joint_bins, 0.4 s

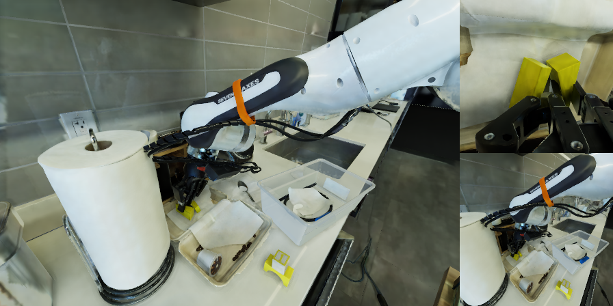R joints 29 39 -6 -86 32 130 -17, 650 376 50, -2 39 -92, -37 85 37, 19. Camera 235 512 453, 72 -52 -46, -58 -82 3

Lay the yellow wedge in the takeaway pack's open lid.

128 128 128 127 128 129 128 0
